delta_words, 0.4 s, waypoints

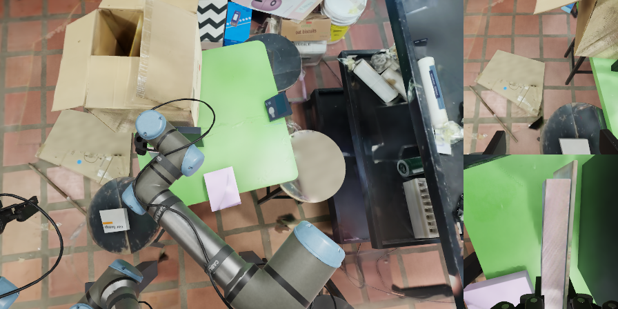R -148 1014 219, 7 100 -1, 2 1 100, 20. L -534 809 37, -6 88 47, 99 0 12, 87. Camera 1270, 5 98 21, 100 -5 0

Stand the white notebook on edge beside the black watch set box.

R left 2 down 8 away 6 tipaway 0 close 19 L open 1
